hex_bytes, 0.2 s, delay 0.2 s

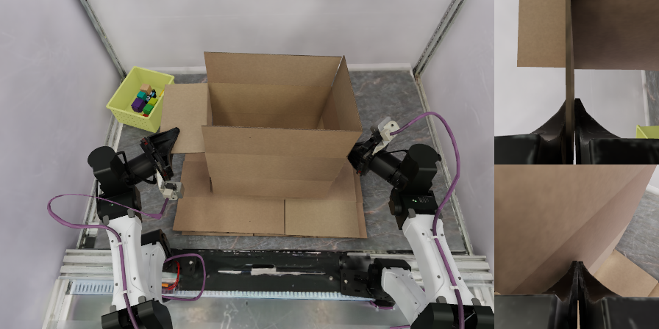R 216 730 434, -68 10 73, 74 4 68, 0. L -204 673 446, 82 4 57, -4 100 0, 2. Camera 977, -4 88 47, 100 4 0

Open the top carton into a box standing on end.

7FF8067F97F28027FFFFF8038107FF7FD7F580BFFF
